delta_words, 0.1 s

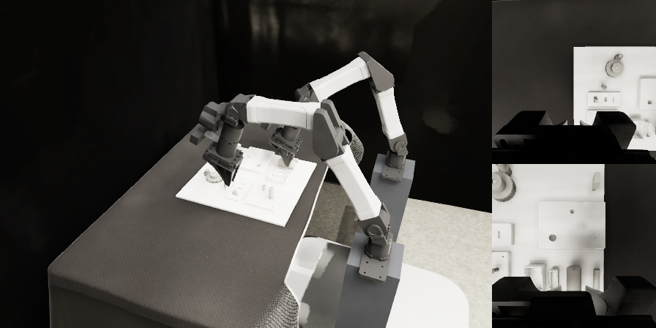R 162 776 1253, -30 94 14, 39 -2 92, 50. L -46 695 1007, -28 95 13, 40 -1 92, 26. Camera 819, 0 53 85, 100 0 0

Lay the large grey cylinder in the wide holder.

R left 8 down 8 away 4 tipnear 1 open 1 L right 0 tipaway 0 open 1
